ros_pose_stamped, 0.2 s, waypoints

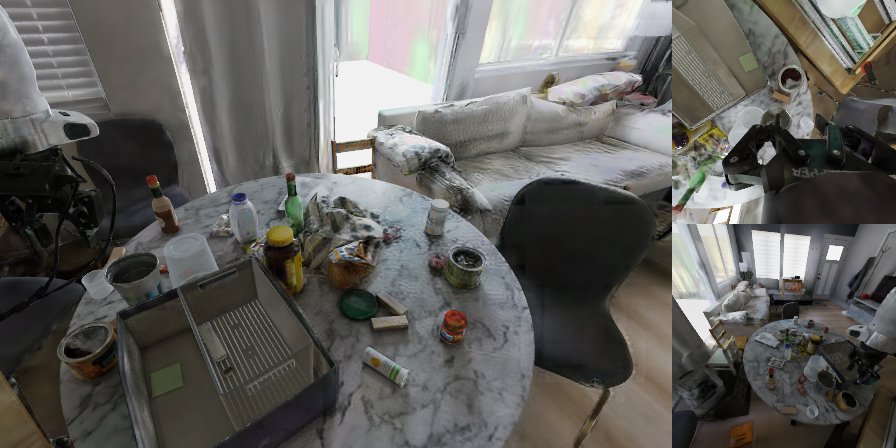R 329 86 241, -7 5 -100, -64 77 9, 64. Camera 238 -521 584, 66 47 -59, 58 -82 0
pose: {position: {x: 0.3290, y: 0.0861, z: 0.2405}, orientation: {x: 0.341, y: -0.939, z: -0.036, w: 0.026}}
gripper: {position: 0.0639}

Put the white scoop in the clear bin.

pose: {position: {x: 0.3344, y: 0.1197, z: 0.2169}, orientation: {x: 0.372, y: -0.928, z: -0.023, w: 0.013}}
gripper: {position: 0.0638}
